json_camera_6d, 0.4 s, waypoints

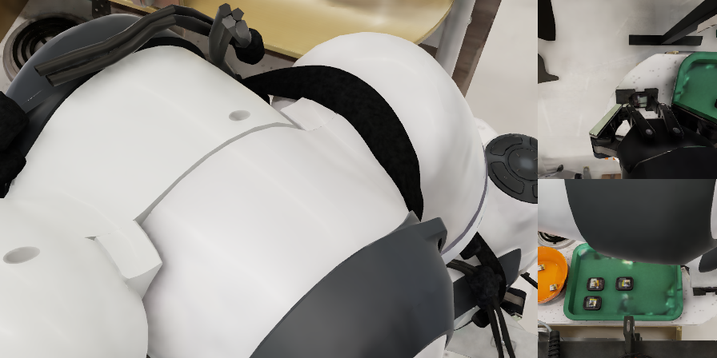R 202 155 980, 0 48 88, -95 -27 14, 43. Camera 954, 0 -48 -88
{"arm": {"position": [0.202, 0.155, 0.980], "rotation": [-0.304, 0.835, -0.459, -0.953, -0.268, 0.144], "gripper": 0.043}}

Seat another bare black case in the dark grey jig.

{"arm": {"position": [0.198, 0.155, 0.973], "rotation": [-0.303, 0.835, -0.459, -0.953, -0.267, 0.144], "gripper": 0.053}}
